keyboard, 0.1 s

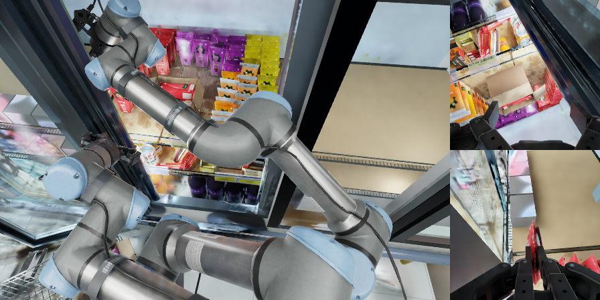R -470 607 770, -67 73 14, 20 0 98, 10. L -319 650 473, -5 66 75, -90 -35 24, 87. Camera 928, -1 83 56, 100 2 0

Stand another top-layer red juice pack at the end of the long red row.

R> f52 w16 x10
